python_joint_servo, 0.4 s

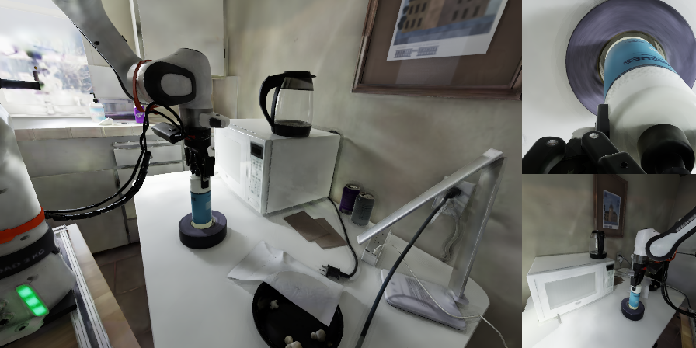R joints 0 -17 -1 -157 -2 142 6, 385 -4 194, 0 0 -100, 10 99 0, 59. Camera 72 -521 460, 70 61 -37, 67 -74 6
arm.servo_j([0.001, -0.301, -0.013, -2.747, -0.034, 2.471, 0.098])
arm.gripper.move(0.059)

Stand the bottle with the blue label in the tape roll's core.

arm.servo_j([0.001, -0.205, -0.017, -2.752, -0.026, 2.568, 0.091])
arm.gripper.move(0.019)
